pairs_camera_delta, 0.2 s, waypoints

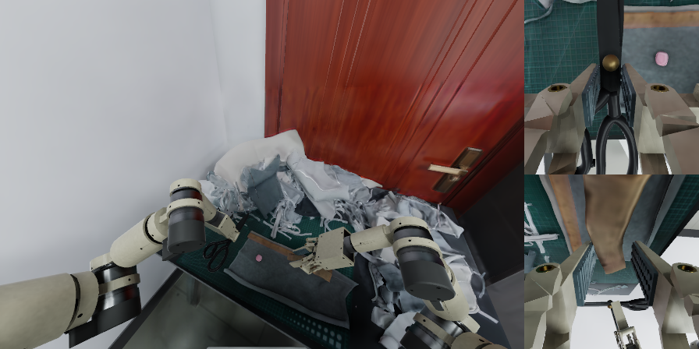R 105 257 547, -56 49 67, -36 58 -73, 31. L -106 207 599, 13 57 81, 89 30 -35, 18. Base. Camera 674, 1 -77 -63

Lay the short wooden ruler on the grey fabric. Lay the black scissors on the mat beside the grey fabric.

R: position x=+0 y=+0 z=+0 rotation rx=+0.0 ry=-0.1 rz=+0.0 grip=-22 | L: position x=+0 y=+0 z=+0 grip=-15 | base forward=+4 left=+9 turn_left=+0.9
